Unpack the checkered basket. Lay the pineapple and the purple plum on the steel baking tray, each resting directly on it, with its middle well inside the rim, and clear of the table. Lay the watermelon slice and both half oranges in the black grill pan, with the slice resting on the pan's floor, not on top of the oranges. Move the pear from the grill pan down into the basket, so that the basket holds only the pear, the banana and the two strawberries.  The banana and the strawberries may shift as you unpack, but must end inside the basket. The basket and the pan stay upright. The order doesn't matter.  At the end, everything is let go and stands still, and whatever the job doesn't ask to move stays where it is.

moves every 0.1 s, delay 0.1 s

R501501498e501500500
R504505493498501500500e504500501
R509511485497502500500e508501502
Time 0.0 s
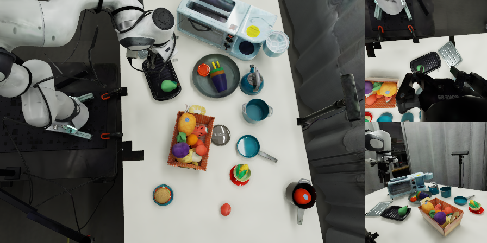C577 R460750383476596517506484599087e369643337

R515518474494503500500e514502503
R520525463492505500500e520503504
R523531454491506501500e525504503
R525535448490507501500e530505501
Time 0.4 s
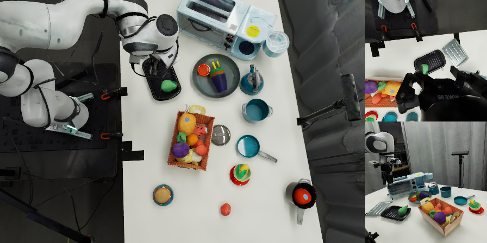C577 R464756373476596512510490599087e373644337

R526538443490507501500e534507497
R526539440490508502500e537508492
R525540438491508502500e539510485
R525540436492508502500e540511478
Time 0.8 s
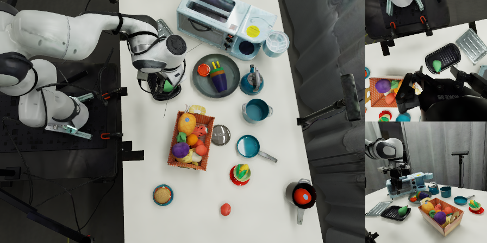C577 R470769353474597504517500598087e383646334

R526538435494508501500e539513468
R526537435497508500500e537515459
R526534436499509498500e532516451
R526529440502509497500e525517445
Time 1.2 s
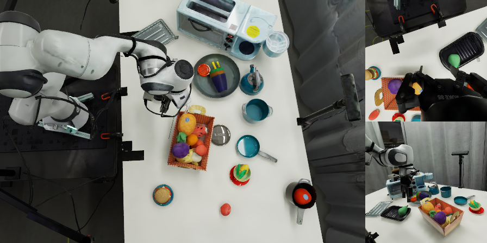C577 R475779334474597501523505597087e391649326

R525524445503509495500e518518441
R526517449504509493500e509518439
R527511451505509491500e501518439
R528504452505509490500e494518440
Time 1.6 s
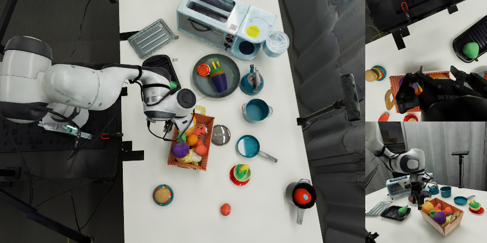C577 R481786314481598506532500595087e393654309

R528497453505510488500e487518442
R528492454505510487500e482517445
R527487456505509487500e478516450
R524484459505509487500e476515456
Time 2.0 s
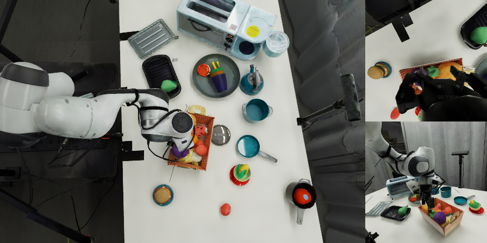C577 R486785301492599510539494592087e390657297

R522482463504508488500e476514462
R518482469503507489500e477512469
R515484476502506491500e481510476
R511488484501504494500e487508483
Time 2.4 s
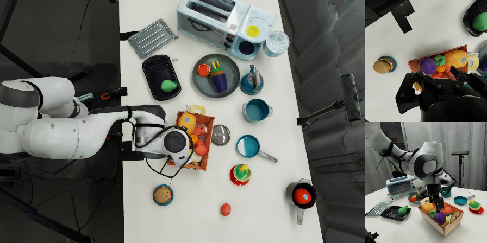C577 R491781290504599514544486588087e383660287

R508492492500503496500e492505489
R506494497500502498500
R505495499
R504496498
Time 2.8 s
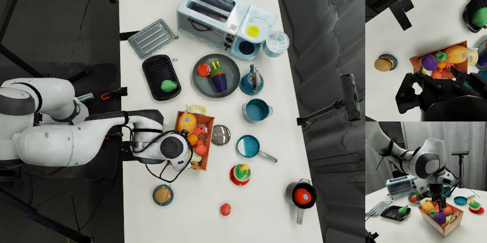C577 R492780289506599515545484588087e381661285

R504496496
R503496496
R502497497
R501498498
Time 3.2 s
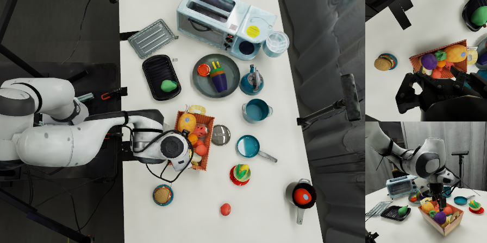C577 R492779288507599514546484588087e381661284

hold
hold
hold
hold
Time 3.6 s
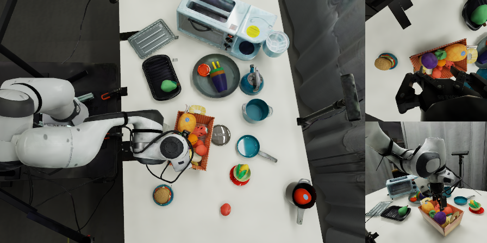C577 R493779288507599514546484587087e381662283

hold
R500517497500498500500
R502535494500497500500
R503549495
R506556499
R508551502
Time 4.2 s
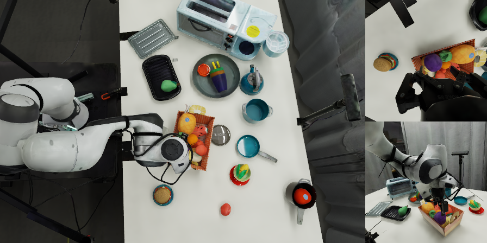C577 R491789286505599513544486589087e384666280

R508543503
R508527501
R508514500
R507506499
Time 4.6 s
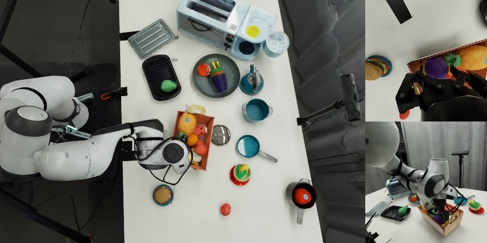C577 R492799287505599515544484588087e388671276

R505503499
R505503500
R505503500
R504503500
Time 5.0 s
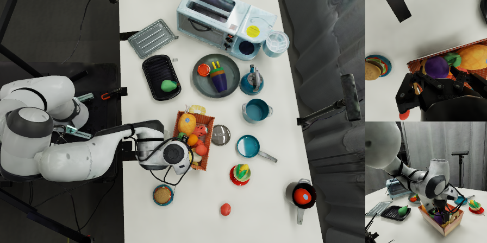C577 R493800287506599515544484589087e389672276

R502502500
hold
hold
hold
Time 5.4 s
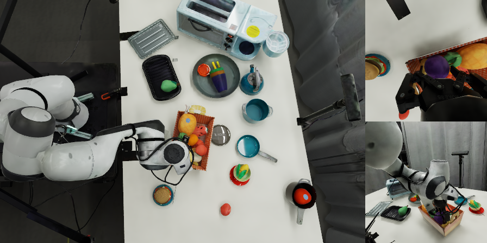C577 R494800286507599515544483588087e390672276

hold
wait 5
R498500500
R498500501499500501460
R498500501499500501460
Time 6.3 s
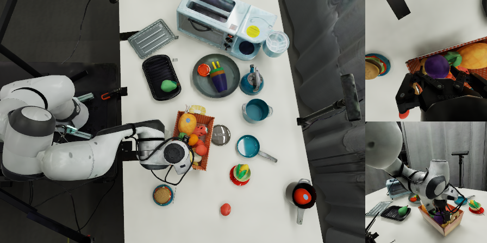C577 R494800287507599514544484589081e390672277

R498500500500500501460
R498500499500500501460
R497501499500500500460
R498501499500500500460
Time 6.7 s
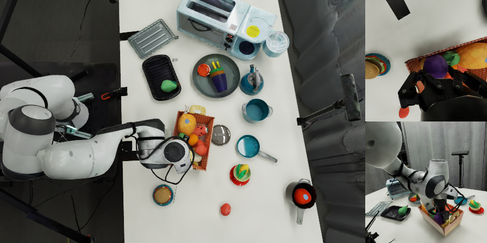C577 R494800287507599514544485589071e390671277

R498500499500500500460
hold
R500485499
R502470498
R504447500
R505429502
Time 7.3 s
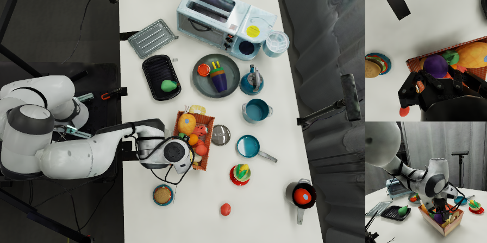C577 R494795286507599514544484588071e388669278

R498431523500489499490
R492440542500479496490
R482465564500470494490
R474487575500466493490
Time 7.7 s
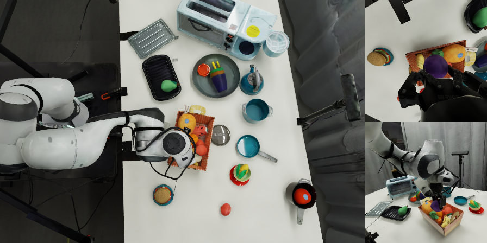C577 R493778299508599514526484595071e381662284

R470501580501464493490
R473505581501463491490
R476504579501462489490
R479502579501462488490
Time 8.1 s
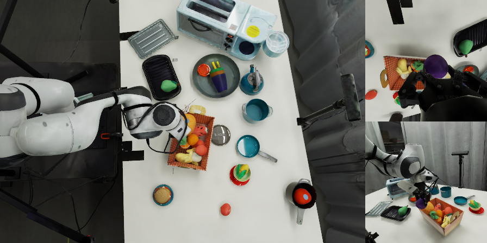C577 R484781322506598516495484599071e379659286

R481500580502462487490
R483499582503462487490
R484498584504462488490
R485497586504461488490
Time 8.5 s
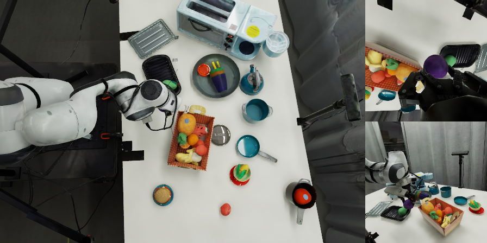C577 R475785345508598518457487590071e381659288

R487497587504461488490
R487497588504462488490
R489498588504463489490
R490500588504463489490
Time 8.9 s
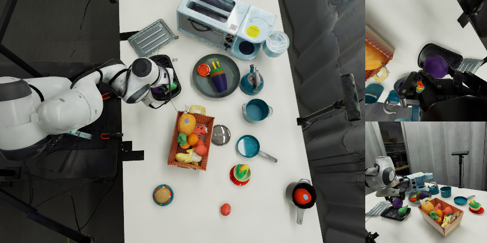C577 R467787371509597522426492567071e390659292

R494501588504463489490
R497502589504463489490
R503502590504473491490
R507503592504484494490
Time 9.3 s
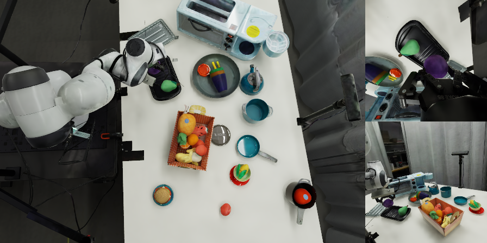C577 R460791396507596525407497537071e403661303

R511504594504492496490
R514506596503497497490
R515506592503499497490
R515507588504500498490
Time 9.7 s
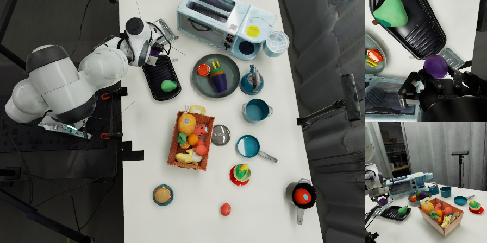C577 R459794421508596526405500530071e415665319

R515509578504501499490
R515511569503501501490
R514516557
R513520549
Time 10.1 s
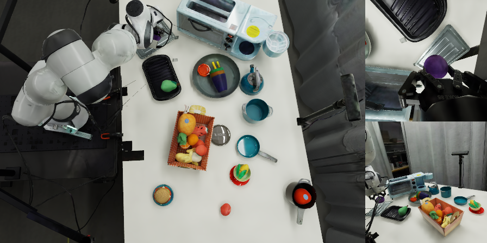C577 R460797440510596527405501530071e422670332

R512525537
R512528528
R511527521
R509525517
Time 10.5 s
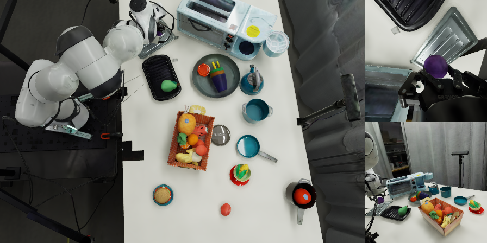C577 R461804446509596527405501530071e427676338

R508521516
R507518515
R506512515
R505507515503500500490
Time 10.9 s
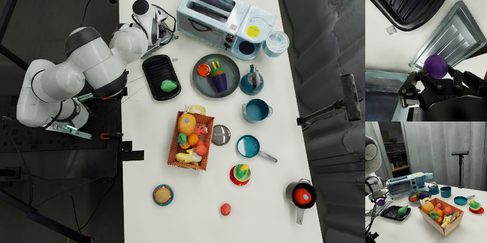C577 R462810447509596526405500531071e430680340

R505503514503500500490
R505501513503501500490
R505501513503501500490
R505501513
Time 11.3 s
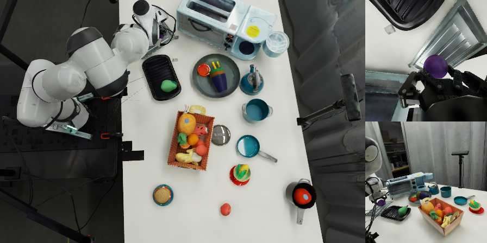C577 R462810448509596527405501531071e430682341

R503501511
R502502508
R501501504
hold
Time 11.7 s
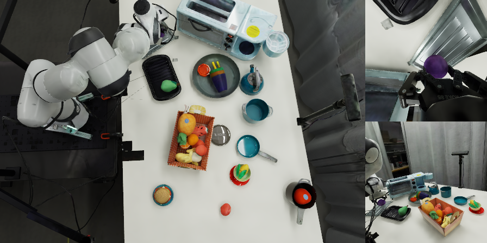C577 R463810451509595529405500531071e431683341

hold
hold
hold
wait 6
R500499498500500500518
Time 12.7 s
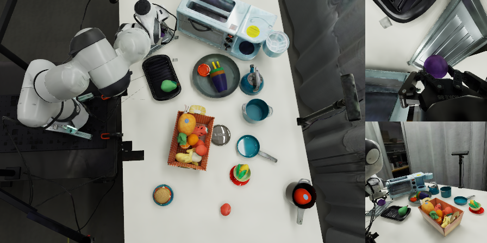C577 R463811451509595529405499531070e432684341

R500499498500500500518
R500499498500500500518
R500499499500500500512
R498484495
